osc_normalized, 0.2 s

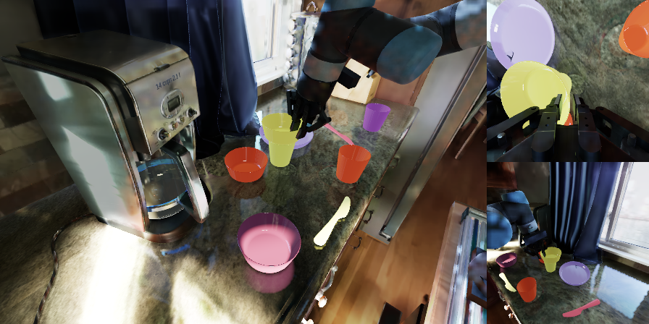R 502 30 135, 24 -7 -97, -94 25 -24, 18. Camera 251 516 429, 54 -59 -60, -74 -67 -1

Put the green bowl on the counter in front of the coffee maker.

[-0.001, 0.001, 0.015, 0.003, 0.001, 0.000, 1.00]
